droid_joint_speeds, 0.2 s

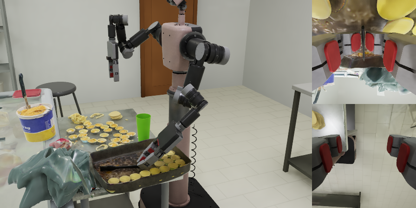R joints -39 73 -117 119 67 -144 -115, 339 -407 207, 0 3 -100, 3 -100 -3, 106. L joints -103 -96 37 -115 -27 100 -120, 429 524 29, 66 -21 -72, 30 95 -1, 16. Torso joints 205. Base. Camera 815 1849 845, -31 -89 -34, -94 33 0

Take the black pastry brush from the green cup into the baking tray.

[0.00, 0.00, 0.00, 0.00, 0.00, 0.00, 0.00, 0.00, 0.00, 0.00, 0.00, 0.00, 0.00, 0.00, 0.00, 0.85, 0.000, 0.000, 0.000, 0.00]
